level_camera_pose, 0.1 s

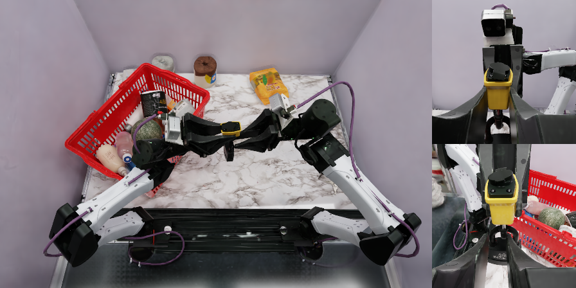R 72 564 317, -99 -7 -12, -12 -1 99, 22. L 42 529 318, 84 -54 7, 11 4 -99, 25. Camera 973, 2 88 47, 100 -2 0
R518641329401493488488499599022 L510632329584446507511504401025

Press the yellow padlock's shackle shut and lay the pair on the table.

R518641331401493491491499600022 L510632330584446507511504401000
